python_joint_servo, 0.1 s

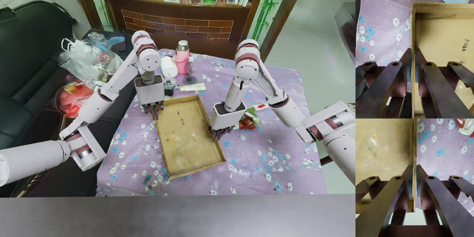R joints 155 -79 -135 -103 68 132 60, 395 -151 156, 0 0 -100, 25 -97 0, 6. L joints -126 -103 143 -101 -29 130 -85, 489 78 160, -1 0 -100, 25 -97 0, 5. Torso joints 502. Base. Head 0 57. Camera 117 1 716, 55 -2 -84, -1 -100 1
right.servo_j([2.699, -1.387, -2.360, -1.804, 1.191, 2.296, 1.043])
right.gripper.move(0.006)
left.servo_j([-2.204, -1.796, 2.493, -1.768, -0.507, 2.273, -1.483])
left.gripper.move(0.005)
torso.move(0.502)
base.move(0.000, 0.000, 0.000)
head.move(0.000, 0.999)

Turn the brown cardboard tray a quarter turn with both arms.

right.servo_j([2.715, -1.366, -2.369, -1.788, 1.202, 2.275, 0.940])
right.gripper.move(0.000)
left.servo_j([-2.189, -1.788, 2.507, -1.807, -0.514, 2.289, -1.593])
left.gripper.move(0.000)
